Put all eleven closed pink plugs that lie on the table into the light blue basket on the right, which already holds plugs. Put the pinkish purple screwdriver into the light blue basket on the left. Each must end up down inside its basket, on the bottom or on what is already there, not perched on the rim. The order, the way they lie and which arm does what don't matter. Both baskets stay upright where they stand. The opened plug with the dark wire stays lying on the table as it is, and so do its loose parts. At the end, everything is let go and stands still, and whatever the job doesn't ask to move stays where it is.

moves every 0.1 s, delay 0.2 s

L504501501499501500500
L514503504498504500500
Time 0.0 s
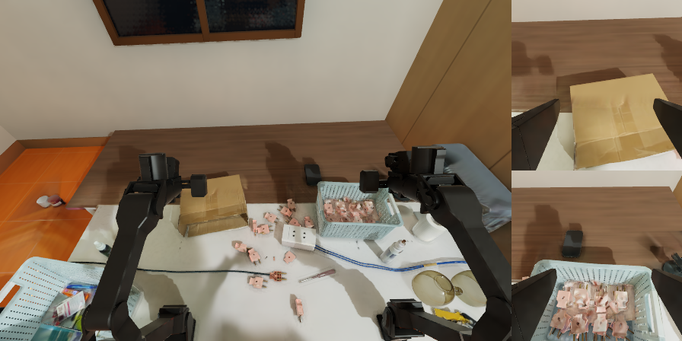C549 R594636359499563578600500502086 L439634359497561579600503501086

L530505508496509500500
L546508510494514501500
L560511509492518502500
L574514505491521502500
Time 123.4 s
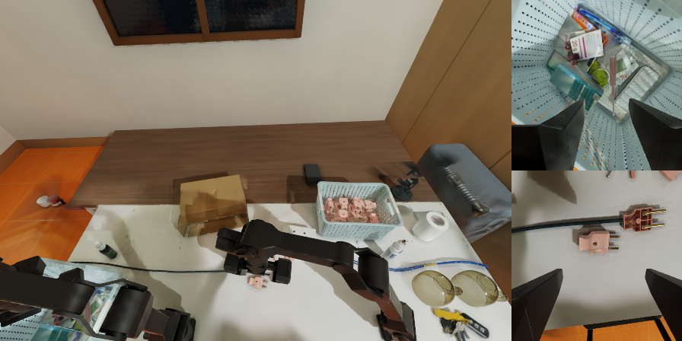C549 R498683298501600492598498483075 L369655276479598503587517546040

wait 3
R499506500
R499510501
R500514499
R499513500
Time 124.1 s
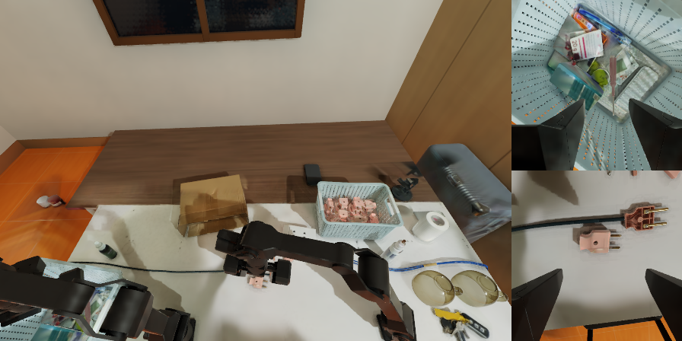C549 R498684298500600492598498483075 L369655276479598503587517546040

R499514499500501500500
R500514499
R500514499
R499513499
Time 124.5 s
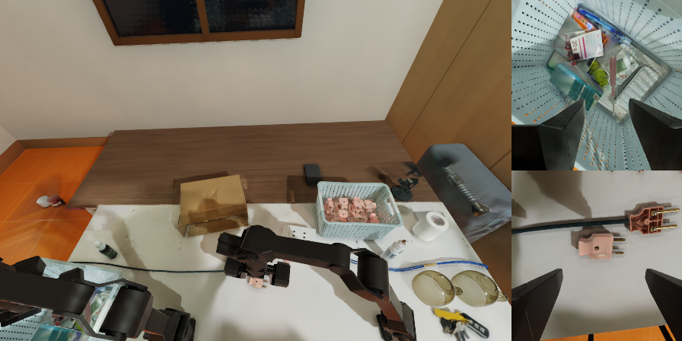C549 R498689298500600492598498482075 L369655276479598503587517546040

R500514499
R500514500
R500514499
R499514499
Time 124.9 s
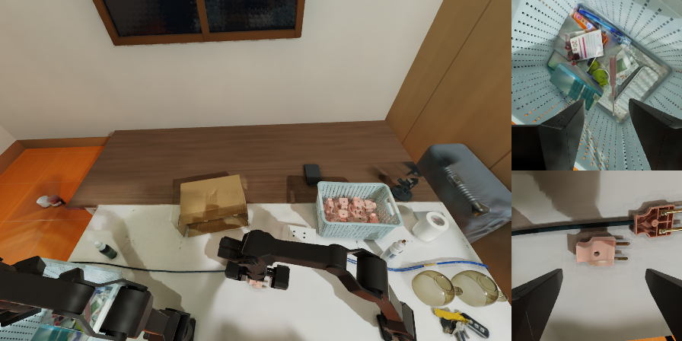C549 R498694297500600492598499482075 L369655276479598503587517546040

R500514499
R500514499
R500514499
R500513499
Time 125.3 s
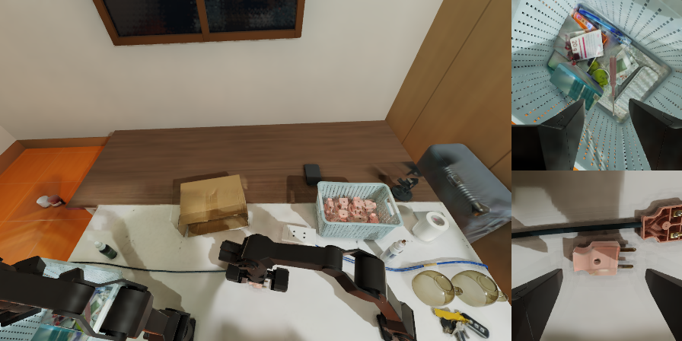C549 R498700297500600492598499482075 L369655276479598503587517546040

R500510499499500500473
R500506500500500500473
R500503500500500500486
R501502499500500499495
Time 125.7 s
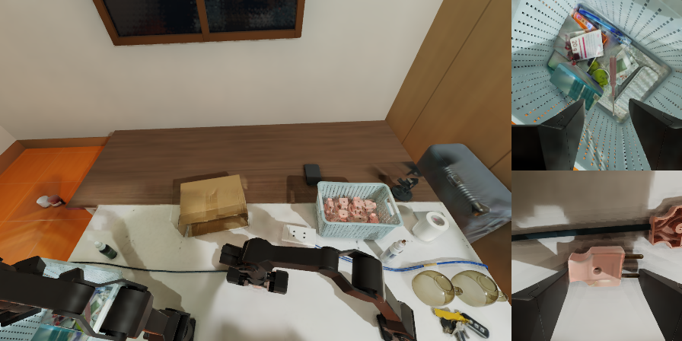C549 R497704297500600492598499482058 L369655276479598503587517546040

R501500499500500499495
R500499499500500500495
R500494500500500500505
R501490501
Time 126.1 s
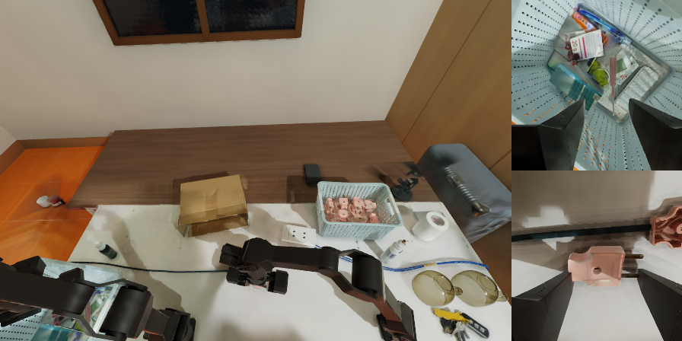C549 R497704297500600492598499482054 L369655276479598503587517546040

R501481501
R501474501
R512467507501498501500
R524466514502497501500
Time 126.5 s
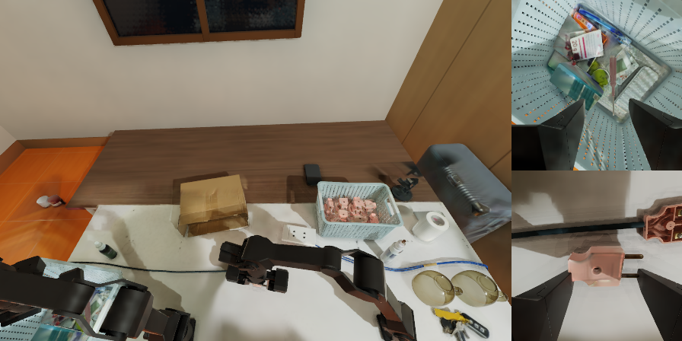C549 R497699297500600492598499481054 L369655276479598503587517546040

R533466519505492502500
R538468521507487503500
R541469522507485503500
R541469522508486503500
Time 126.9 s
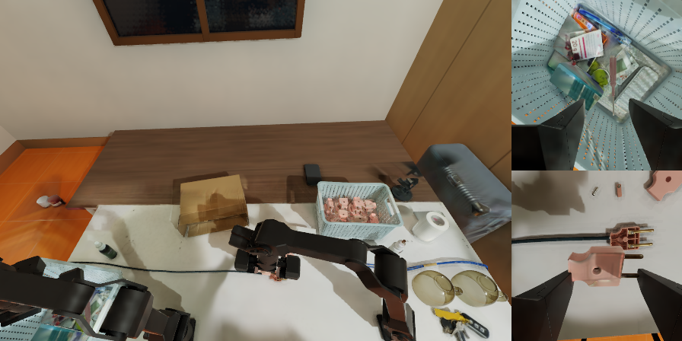C549 R507685303498600496599502489054 L369655276479598503587517546040

R541469523508487502500
R540469522508488502500
R540469522508488501500
R540468522508489501500
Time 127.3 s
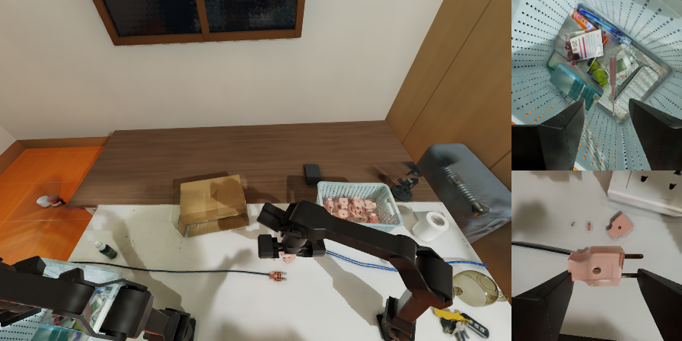C549 R523672313493600506599507509054 L369655276479598503587517546040

R540469522508489501500
R540468521508490501500
R537470520508491500500
R534472519507492500500
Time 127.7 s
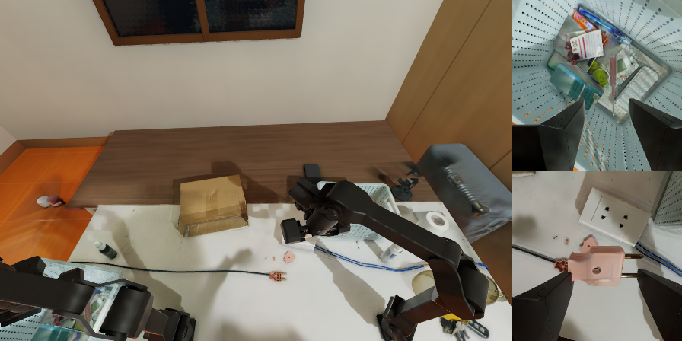C549 R539659323489598515597507524054 L369655276479598503587517546040

R529477516506493500500
R526480514505494499500
R514488507503497499500
R504495502
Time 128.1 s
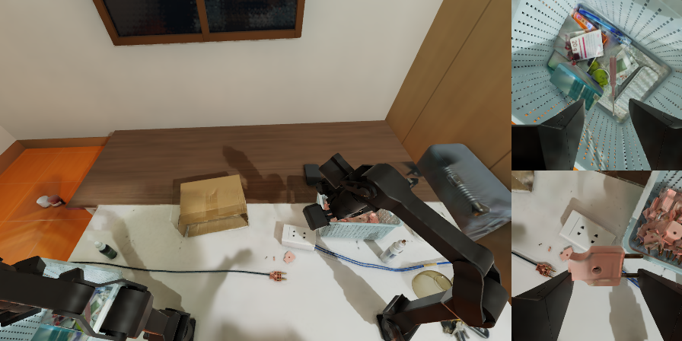C549 R552649331486596523594505535054 L369655276479598503587517546040

hold
hold
hold
R505509506498503499500
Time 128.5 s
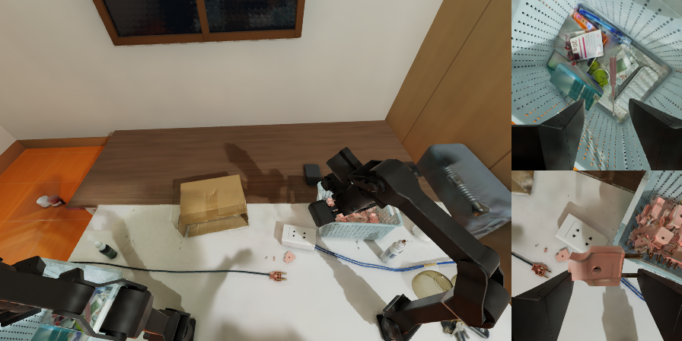C549 R554647332486596524593504537054 L369655276479598503587517546040

R518528522494510497500
R537551536489518495500
R554569539485524494500
R563574530483525494500
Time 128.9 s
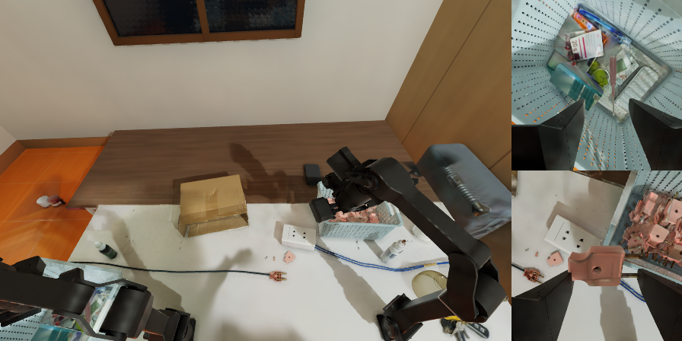C549 R559654338491598520596503528054 L369655276479598503587517546040

R558565517485522496500
R539542507491514498500
R516517502496506500500
R503503501
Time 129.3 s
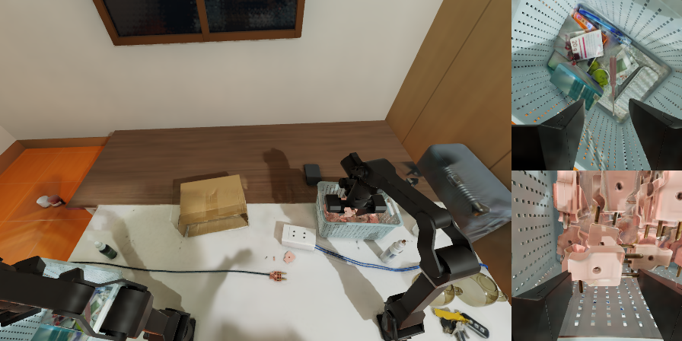C549 R581680348502600501600498497054 L369655276479598503587517546040

hold
hold
hold
R499503500
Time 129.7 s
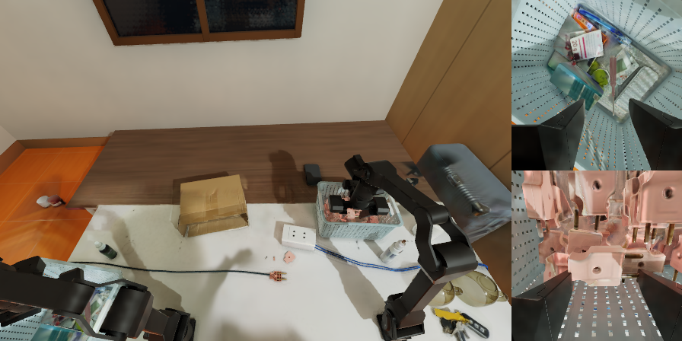C549 R583682349502600498600498493054 L369655276479598503587517546040

R499506500
R500505500500500500516
R501501500500500500516
R500500500500500500510
R500499500
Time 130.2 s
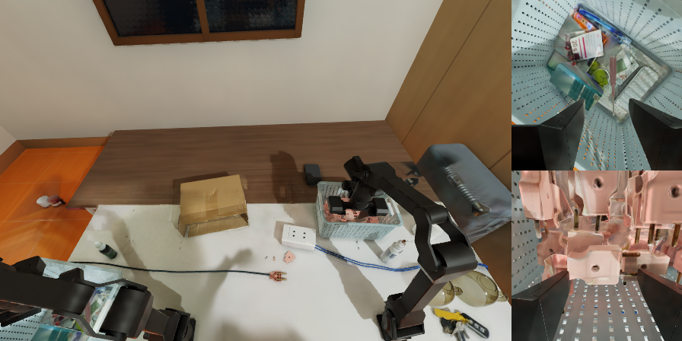C549 R583684349502600498600498494065 L369655276479598503587517546040

R500484500502500500500
R500470500504500500500
R500462500509500501500
R500464500511500502500
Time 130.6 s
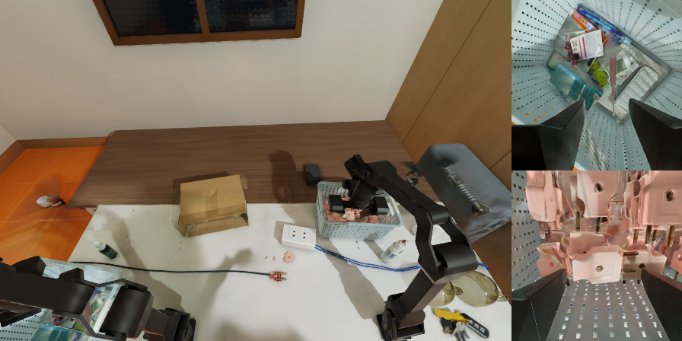C549 R583680349502600500600498494067 L369655276479598503587517546040

R500479501508500501500
R500493500
hold
hold
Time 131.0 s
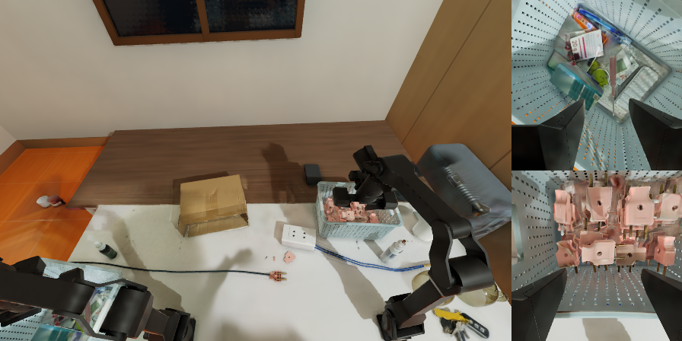C549 R583669349500599511600501494067 L369655276479598503587517546040

hold
hold
hold
hold
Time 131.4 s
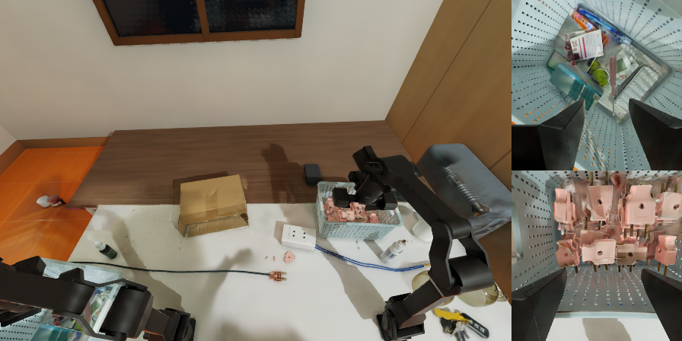C549 R583669349500599511600501494067 L369655276479598503587517546040

hold
hold
hold
hold
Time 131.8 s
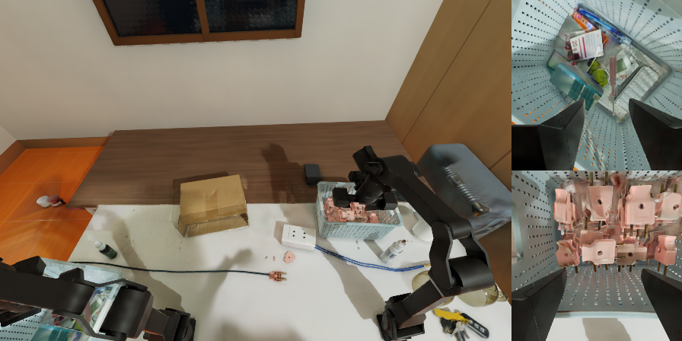C549 R583669349500599511600501494067 L369655276479598503587517546040

hold
hold
hold
hold
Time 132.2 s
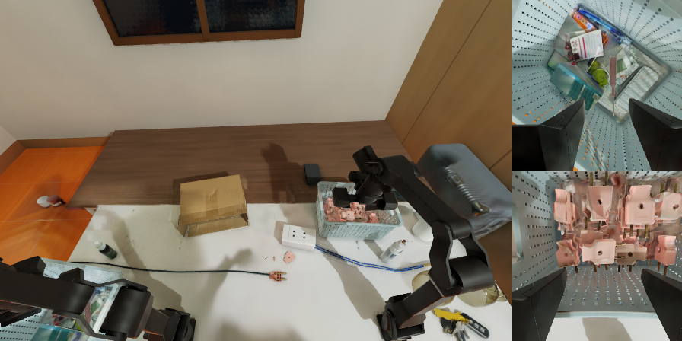C549 R583669349500599511600501494067 L369655276479598503587517546040

done
